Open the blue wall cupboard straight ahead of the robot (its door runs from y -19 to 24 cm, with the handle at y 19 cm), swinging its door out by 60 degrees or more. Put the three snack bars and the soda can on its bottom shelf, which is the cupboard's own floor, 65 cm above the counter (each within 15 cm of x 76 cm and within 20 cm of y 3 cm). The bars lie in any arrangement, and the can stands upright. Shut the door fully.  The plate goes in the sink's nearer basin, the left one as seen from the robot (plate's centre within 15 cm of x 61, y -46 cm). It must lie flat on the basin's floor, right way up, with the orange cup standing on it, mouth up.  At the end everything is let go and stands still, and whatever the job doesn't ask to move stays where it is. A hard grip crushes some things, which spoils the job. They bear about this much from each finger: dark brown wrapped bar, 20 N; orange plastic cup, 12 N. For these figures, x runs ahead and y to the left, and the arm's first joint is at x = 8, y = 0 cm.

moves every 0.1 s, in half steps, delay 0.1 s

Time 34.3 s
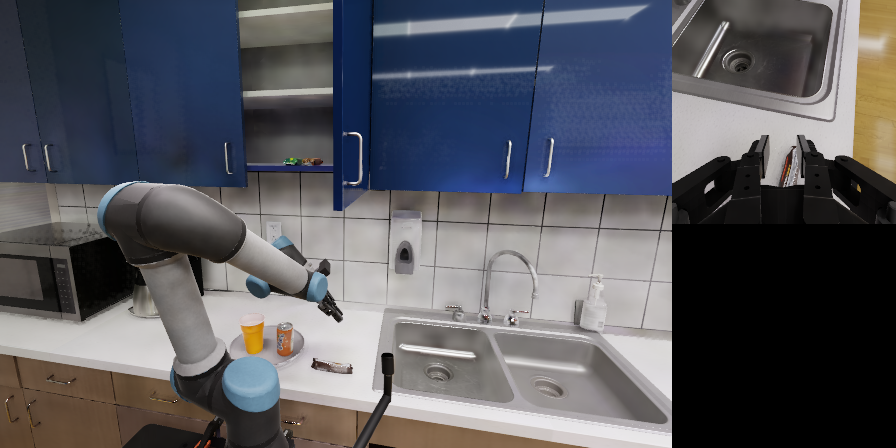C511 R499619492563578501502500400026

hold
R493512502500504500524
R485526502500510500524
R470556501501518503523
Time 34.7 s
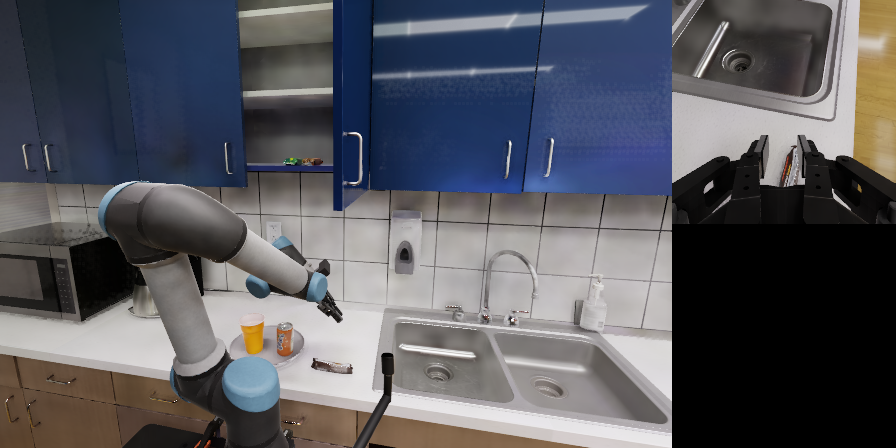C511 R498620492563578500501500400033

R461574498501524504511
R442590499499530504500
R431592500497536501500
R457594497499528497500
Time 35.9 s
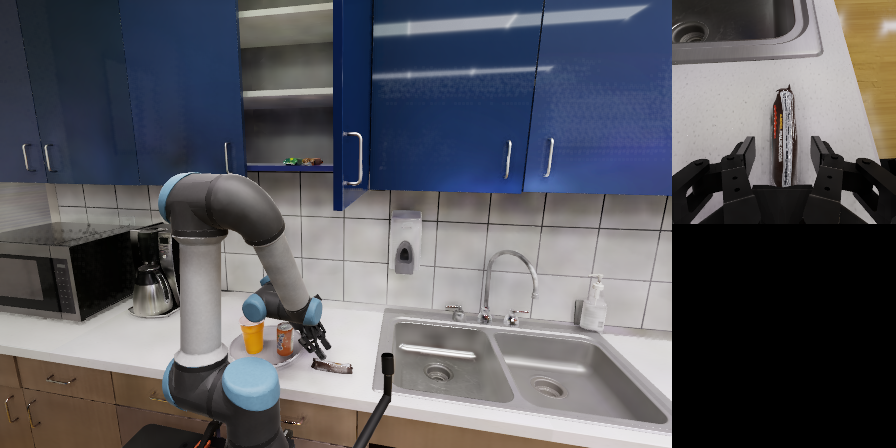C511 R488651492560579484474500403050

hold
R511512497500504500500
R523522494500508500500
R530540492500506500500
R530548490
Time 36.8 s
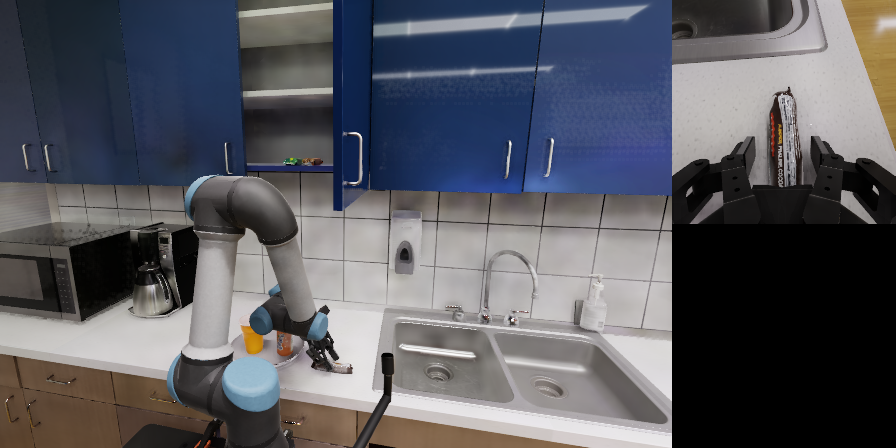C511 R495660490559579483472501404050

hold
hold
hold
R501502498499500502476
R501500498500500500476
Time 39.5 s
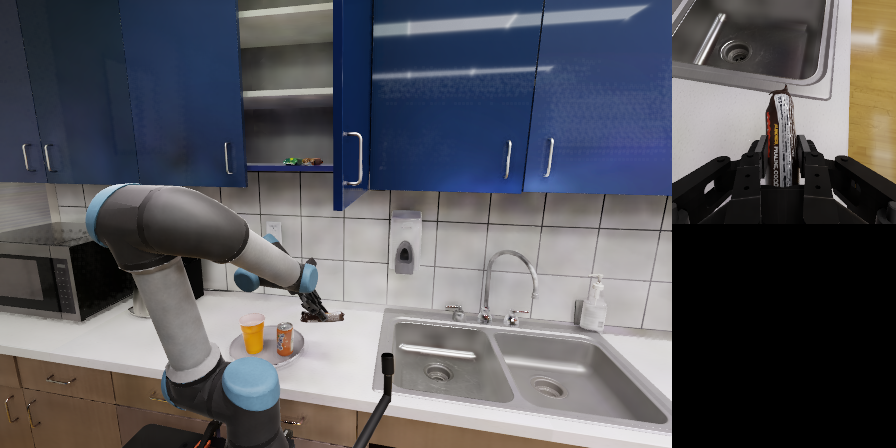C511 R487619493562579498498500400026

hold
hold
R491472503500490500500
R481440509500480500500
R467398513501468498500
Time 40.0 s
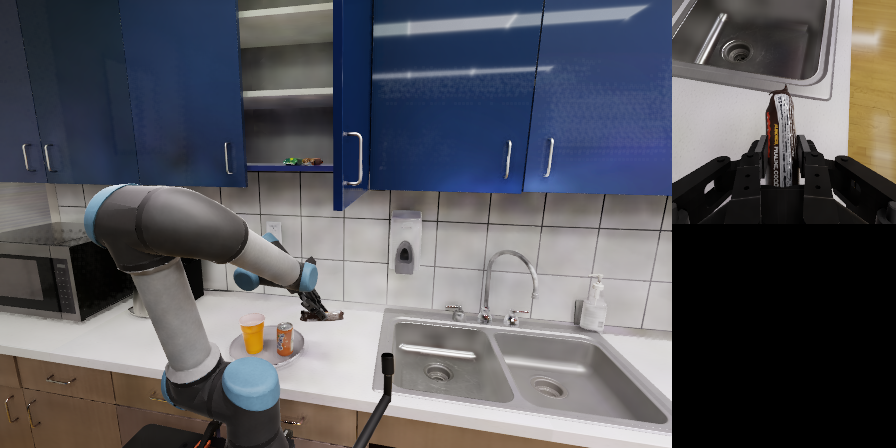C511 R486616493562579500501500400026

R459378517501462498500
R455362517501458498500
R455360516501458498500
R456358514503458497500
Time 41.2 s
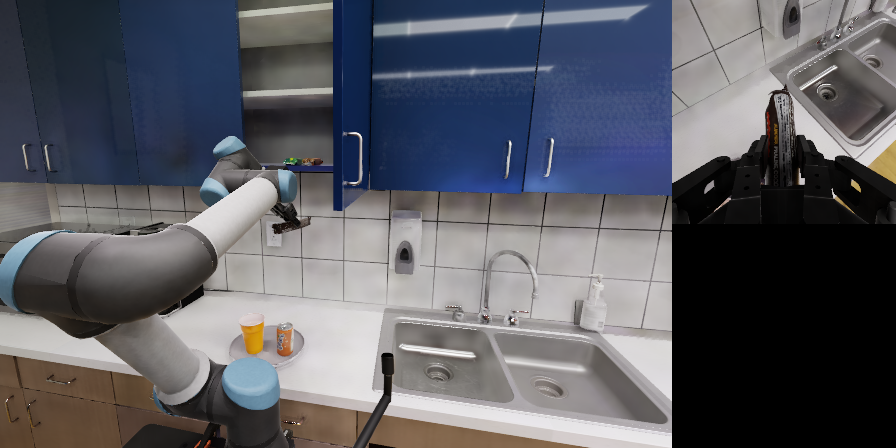C511 R463543500548575546569500427026

R451364531500454500500
R450368541497450501500
R450370547496448501500
R449376562495446503500
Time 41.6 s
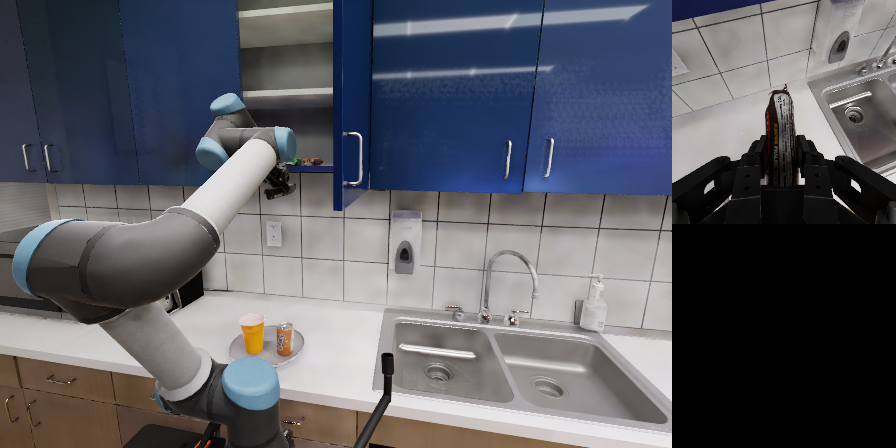C511 R454518506532575558587500451026

R450380568493444502500
R452394588492446504500
R455406599493450502500
R469442622494464500500
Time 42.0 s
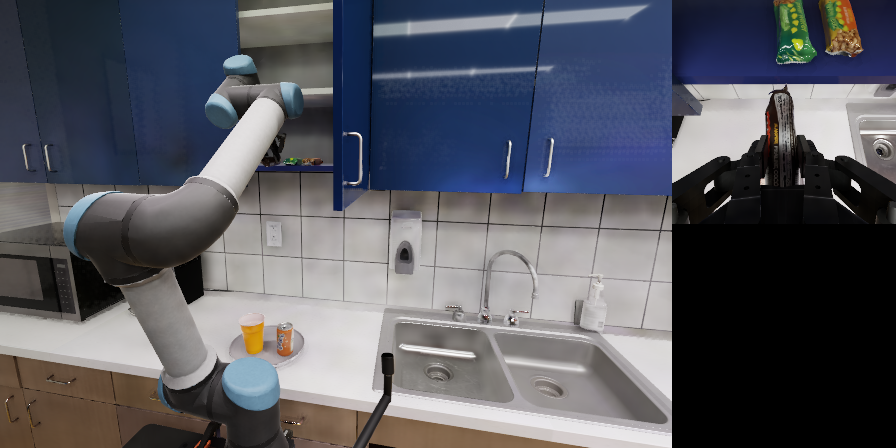C511 R445496520510577563599500484026

R478470633496474499500
R491506646498488499500
R497520646
R502530637
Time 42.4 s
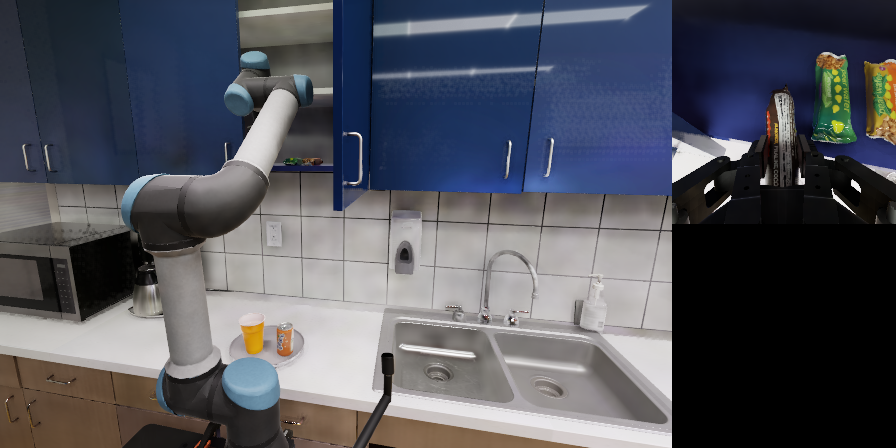C511 R441491544501579562600500499026

R501526624
R501528584
R502532553
R502524520
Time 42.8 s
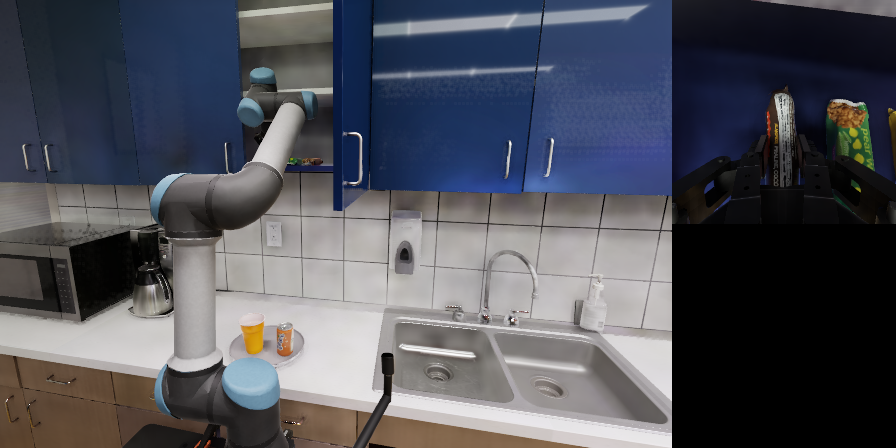C511 R441496564501579562600500499026

R501512511
R499502502
R501502503
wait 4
R501500498500500500530
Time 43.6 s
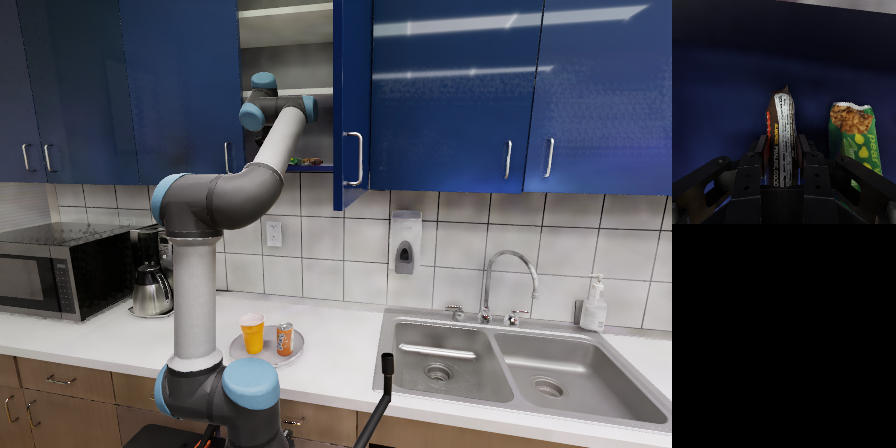C511 R441499565501579562600500499026

R501500498500500500530
R500490481500500500529
R499478464500500500516
R499466422
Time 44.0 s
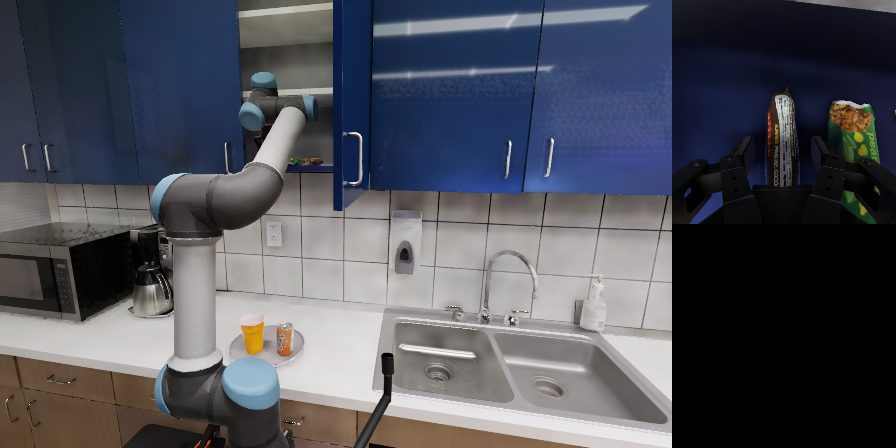C511 R441498564501579562600500499054

R499462395
R498468365
R498478357
R502534373500490500500
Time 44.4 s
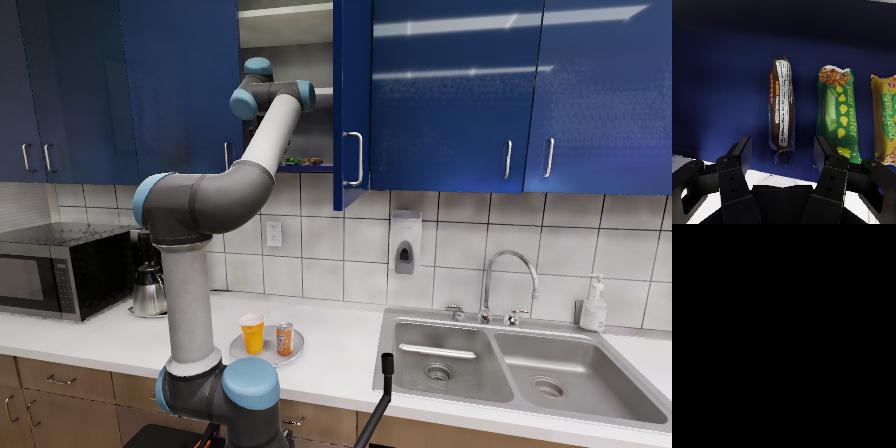C511 R441492545501579561600500499056

R505580397502482501500
R509626431502476501500
R508632448502476501500
R511640464502476501500
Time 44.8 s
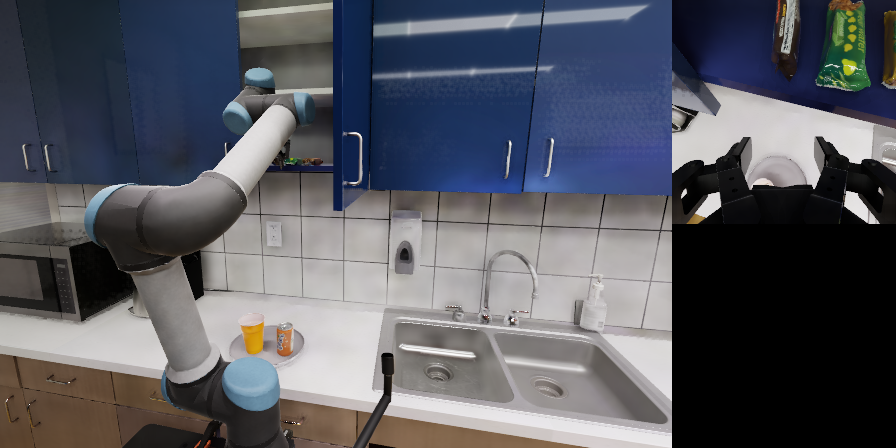C511 R442507528494579562600500509056

R510640468502474501500
R511642470504474501500
R511642470504474501500
R513642471506474502500
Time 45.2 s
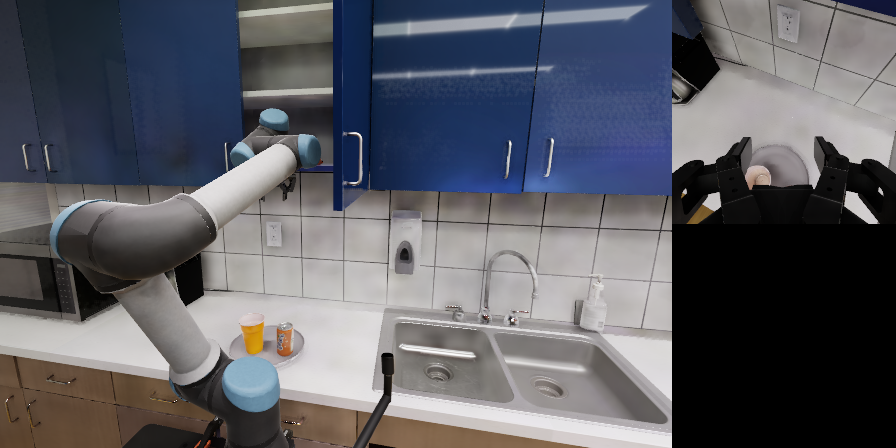C511 R445534522484578561597501525056

R515642471506472502500
R517642472508470502500
R517642472508470502500
R522642471510470503500
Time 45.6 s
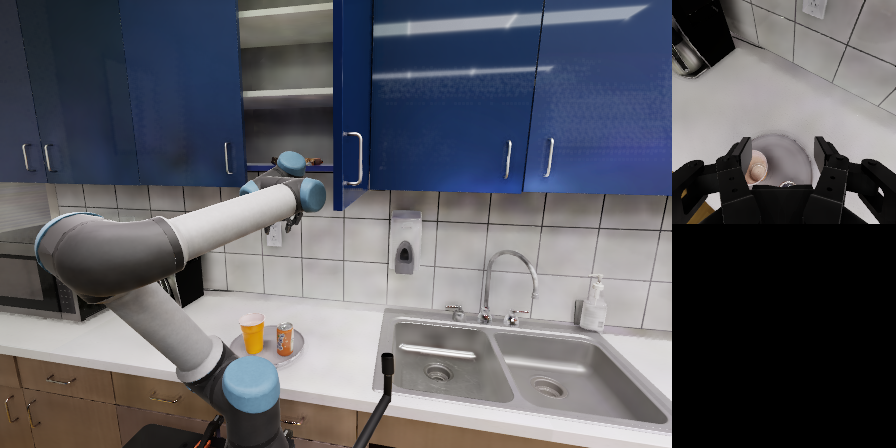C511 R448560517472575559591501542056

R525642472509470505500
R532640472512466508500
R533638475512464508500
R537638474514462510500
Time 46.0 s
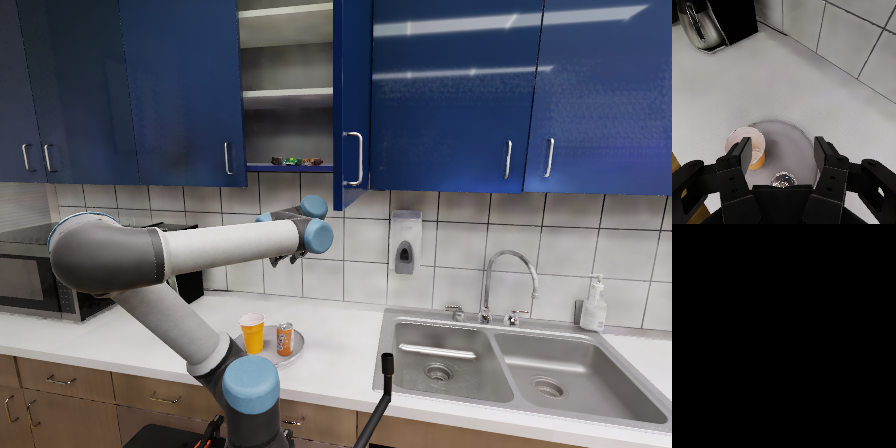C511 R453585512457571557580500560056

R539638474513464512500
R538640478514464515500
R533642481514464515500
R515636492510470514500
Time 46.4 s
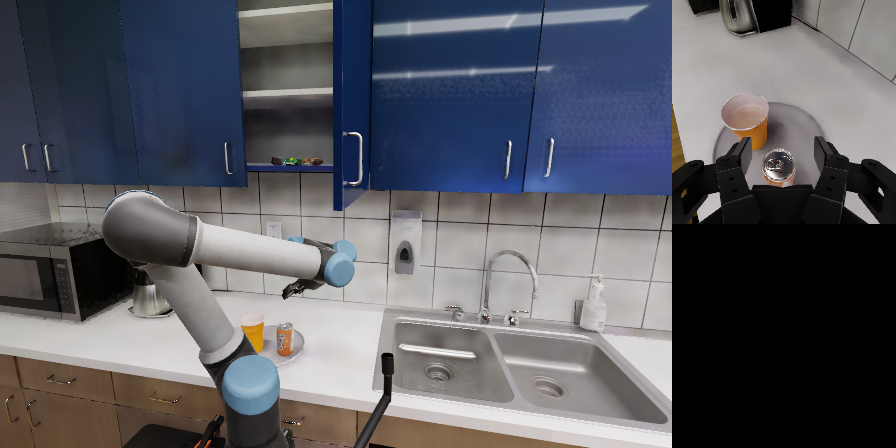C511 R460611508440562550564500577056

R500628500507476511500
R485594508502486507500
R480568511501492503500
R483530507
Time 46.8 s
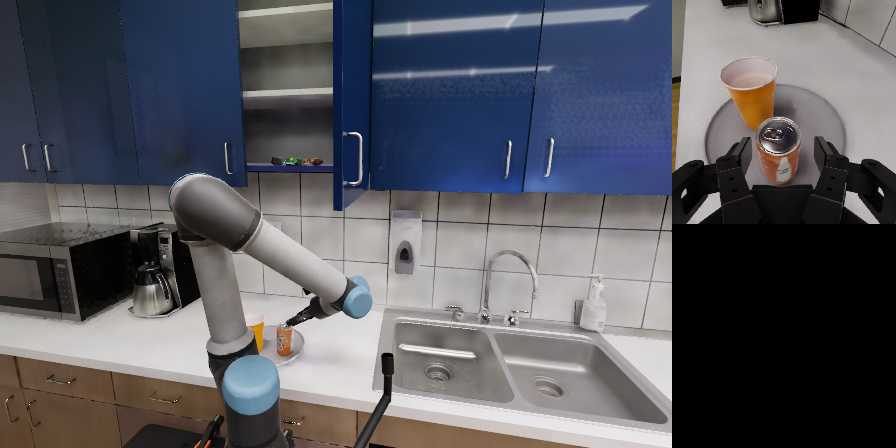C511 R461631508430556544553500585056

R489514503
hold
hold
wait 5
R489508501500500500529
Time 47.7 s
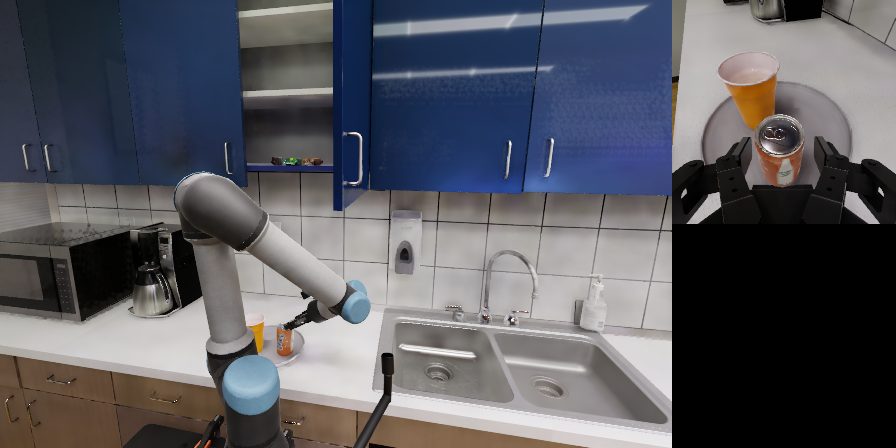C511 R459634509430556543552500585056

R479518502500500500529
R470536508500500500528
R471550514499500502515
R472556516
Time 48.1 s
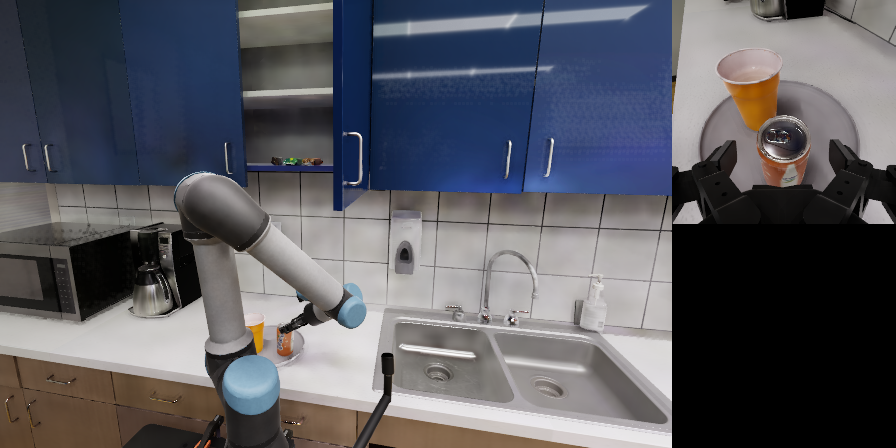C511 R455638510430556543552500585083

R474554515
R482542511
R485532508
R492516504
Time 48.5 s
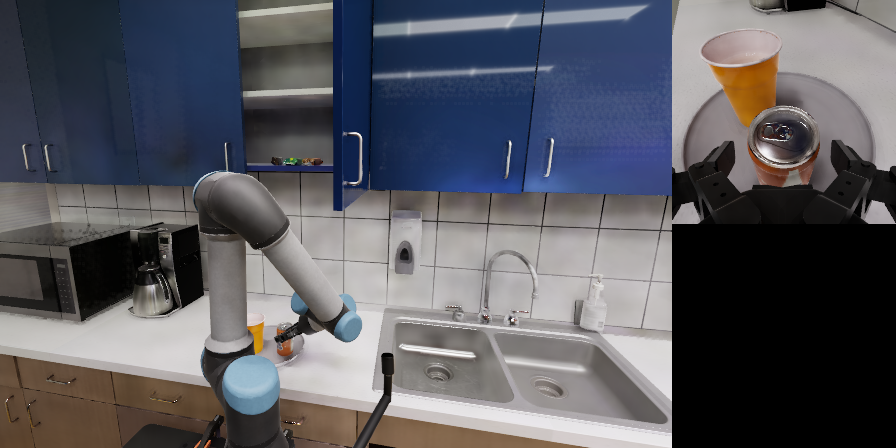C511 R451647512429556543552500585085

R496508501
hold
hold
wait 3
R502500501500500500460
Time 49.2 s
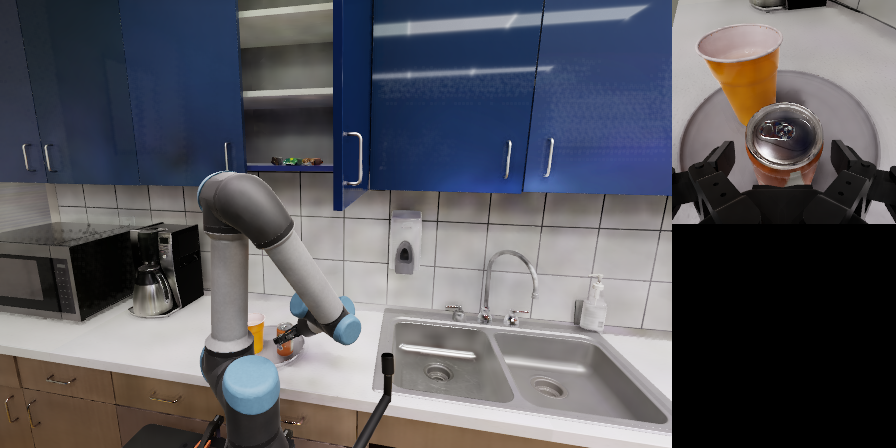C511 R450648513429556543552501585085

R502500501500500500460
R502498501500500500460
R500498500501500498460
R500498500501500498460
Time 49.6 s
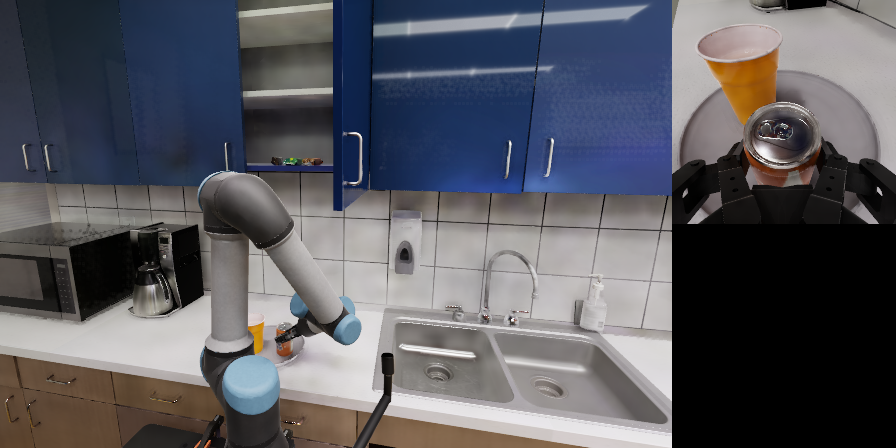C511 R450648513429556543552501585054

R500498500501500498460
R502474501500500500460
R502452501
R505408504501508498490
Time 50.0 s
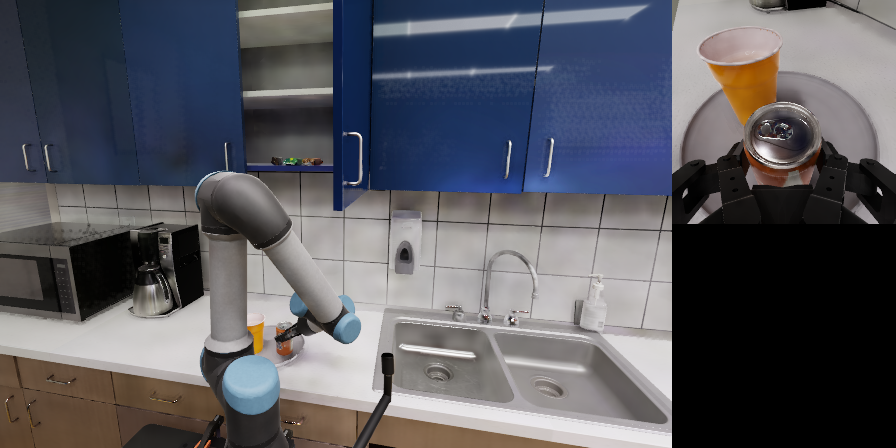C511 R450646513429556543552501585054

R505382504499516496490
R511354505498526493490
R513350506496532492490
R519346508494540492490
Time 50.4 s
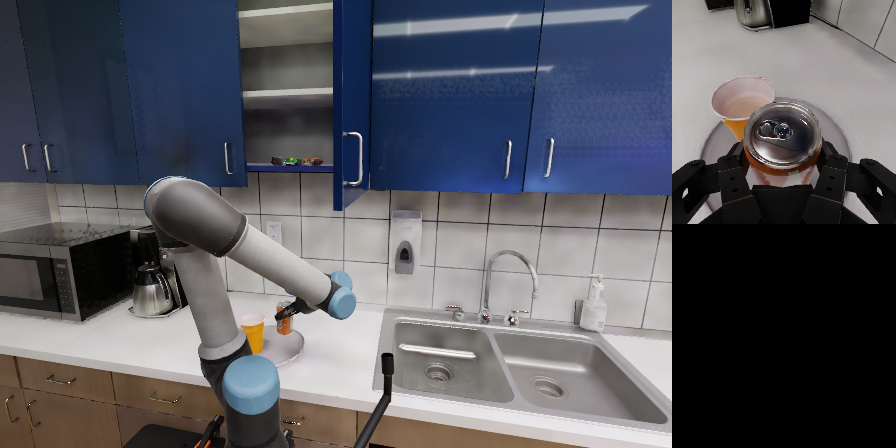C511 R452625513436558550561501579054

R519346508492544491490
R521346506492548493490
R519346506494548494490
R521348506495548496490
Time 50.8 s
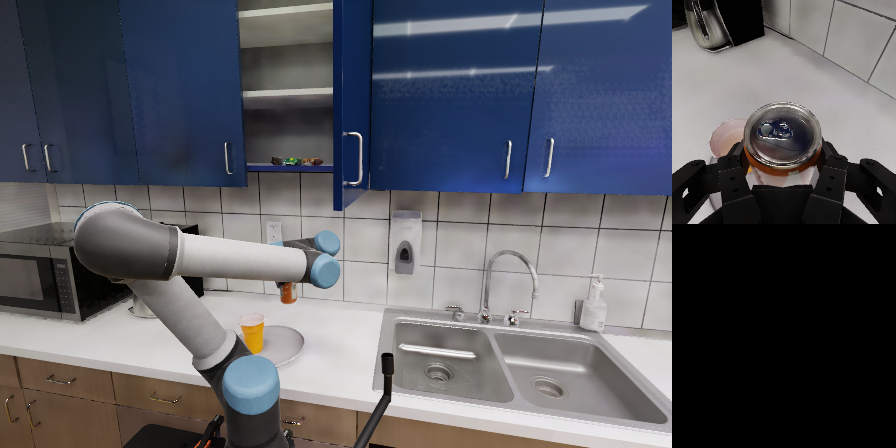C511 R455597514454564562581501559054

R521346506495548496490
R521346506497546497490
R519346506499546497490
R520346504501544498490
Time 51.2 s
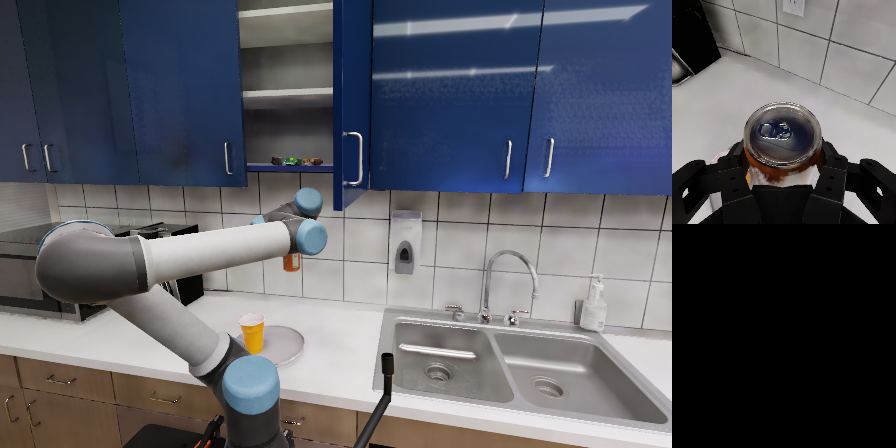C511 R459570516475567570595501532054

R520346504503544499490
R520344502503542499490
R520346502504542499490
R520346502506540500490
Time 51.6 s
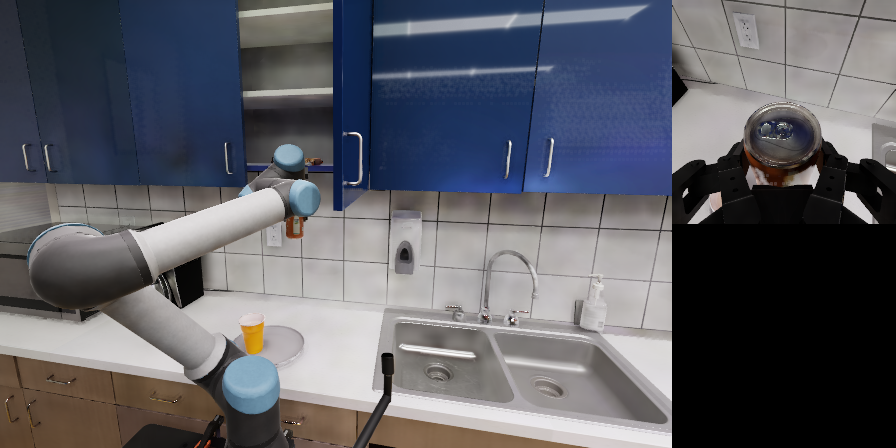C511 R463542516496566575600500505054

R520348502508540500490
R520346502509540499490
R521346500509540499490
R522346503509538497490
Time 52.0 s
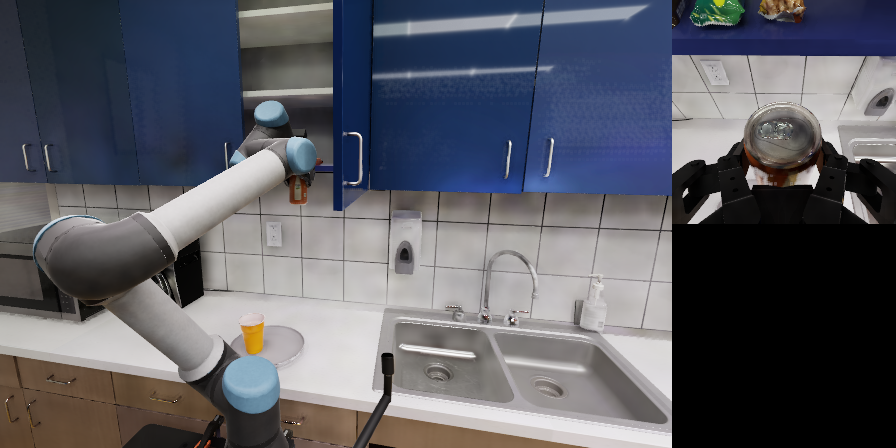C511 R467514516516563576598500479054

R525348506509538497490
R535358528509538497490
R547368546509536497490
R562426584507524498490
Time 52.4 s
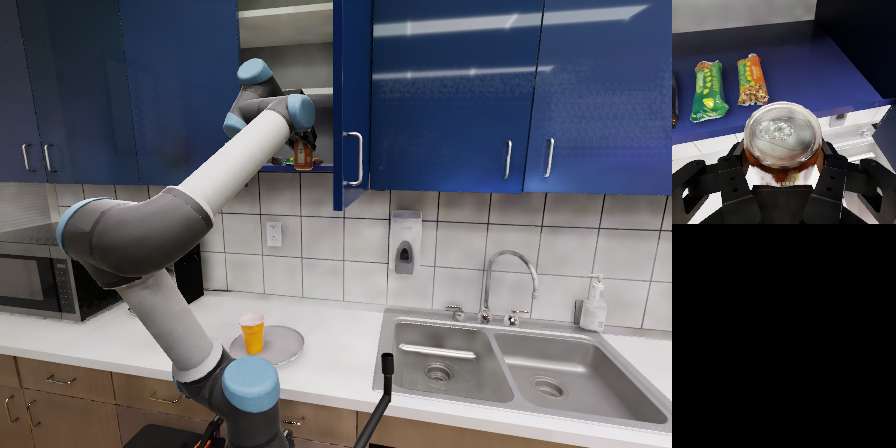C511 R472487519535558573590500457054

R571478608503512499490
R572520619
R566520611
R545524577
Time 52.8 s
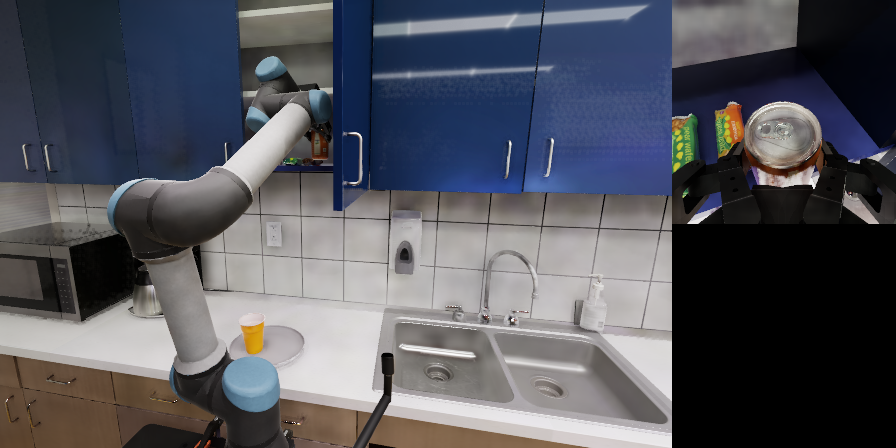C511 R485483537542557571586500449054

R528526551
R511516520
R505506510
hold
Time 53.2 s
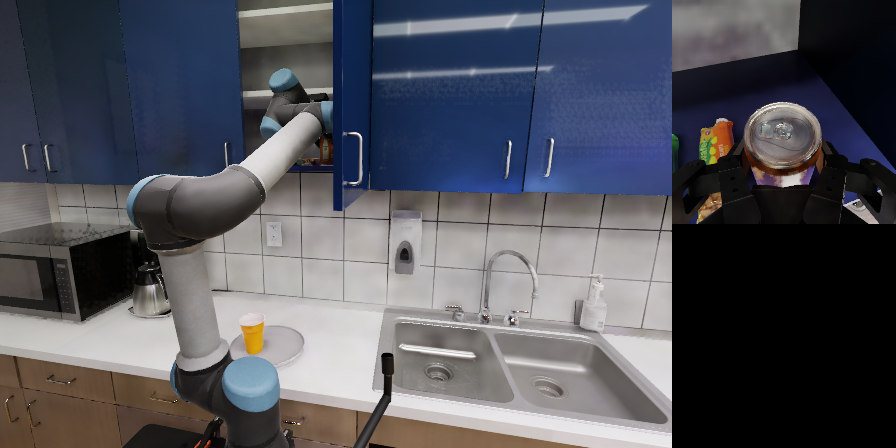C511 R490487546542557571586500449054

hold
R498498499503500499516
R499500497503500499516
R488498479500500500516
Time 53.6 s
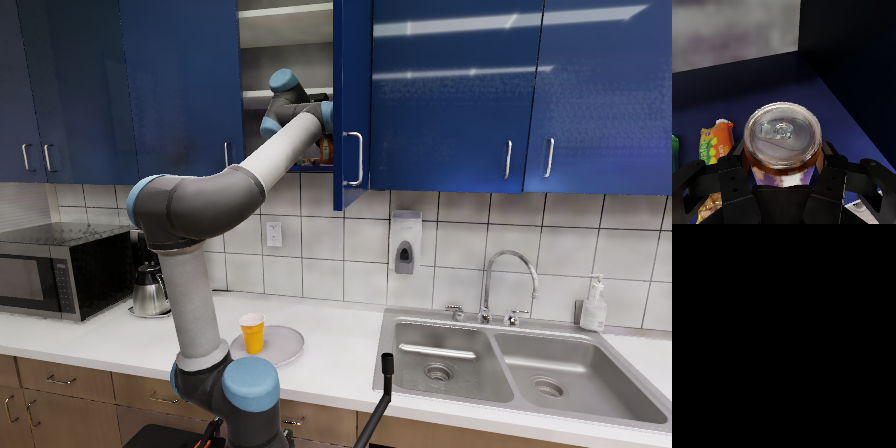C511 R490487546542556571586500449057

R478496462500500500511
R456494426
R441494400
R447510387513502491500
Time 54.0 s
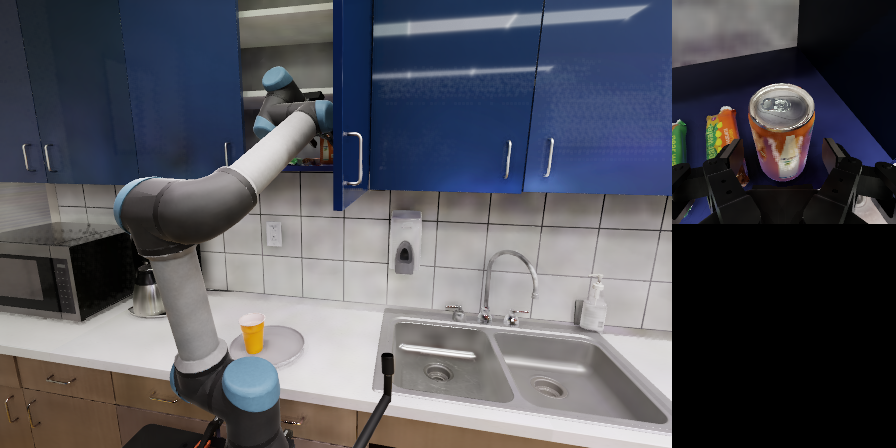C511 R485487538542556571586500449070

R464530395526504485500
R496558417544506474500
R514566435552506468500
R534578452560506462500
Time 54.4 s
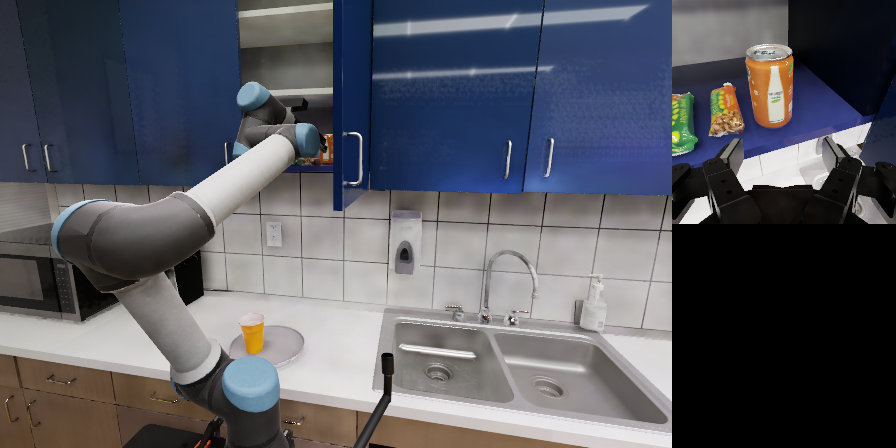C511 R480493521549537579585500447070

R536580457560504462500
R538582457558504461500
R535582454555504463500
R536580452553506464500
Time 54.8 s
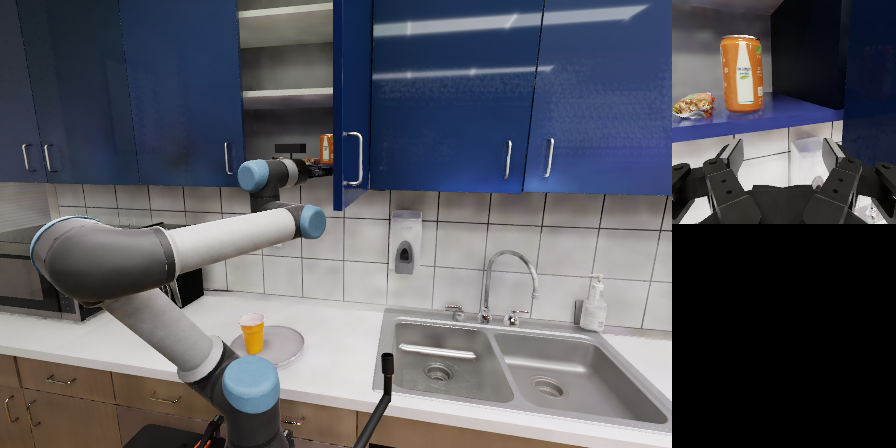C511 R487507513555493583583500445070

R535582454550504465500
R536580450548504467500
R536580446547502469500
R540570433549498469500
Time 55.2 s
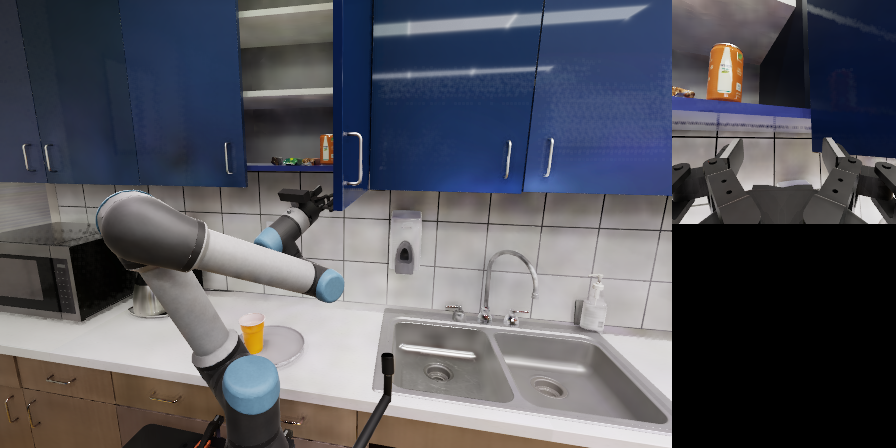C511 R493521503551454573582499442070

R545562422550494467500
R555538396555488463500
R563520377560484462500
R557472382554484468500
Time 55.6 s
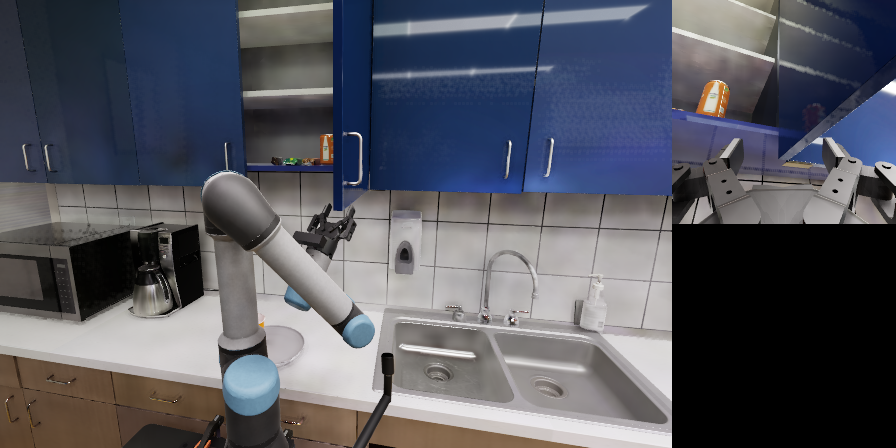C511 R501531487534423553584500446070

R550436400545486476500
R528416442526492485500
R513424471513494491500
R500456494
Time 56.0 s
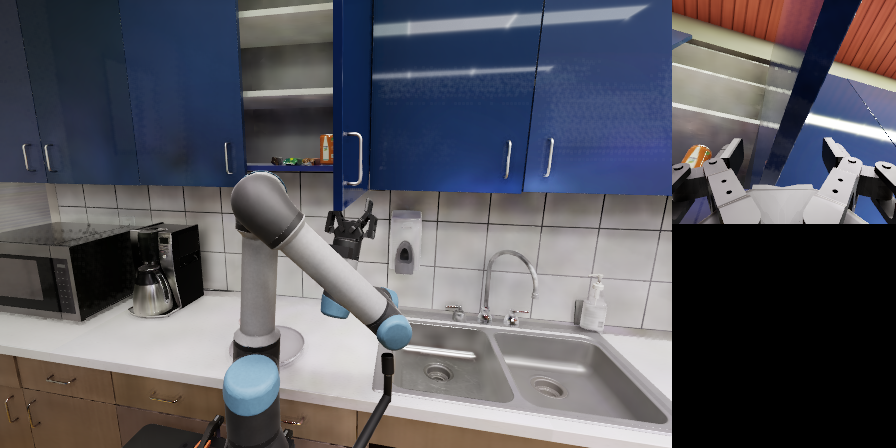C511 R509521471518408534588500453070

R499480497
hold
hold
R499506497502502501465
